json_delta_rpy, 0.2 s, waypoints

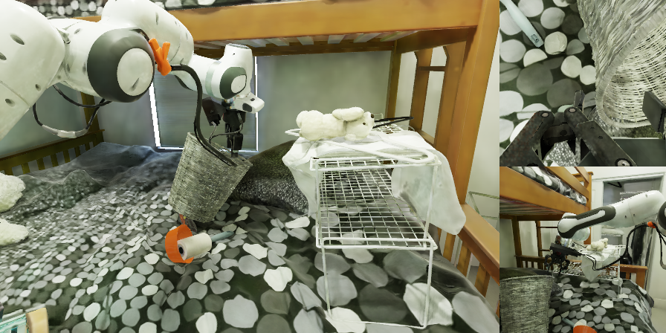R 698 415 294, 5 30 -95, 28 91 30, 62. Camera 193 -470 560, 52 80 -30, 83 -55 -4

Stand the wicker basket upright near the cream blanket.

{"arm": {"position": {"x": -0.2, "y": -0.4, "z": -2.2}, "rotation": {"roll": -0.3, "pitch": 0.1, "yaw": -0.4}}}
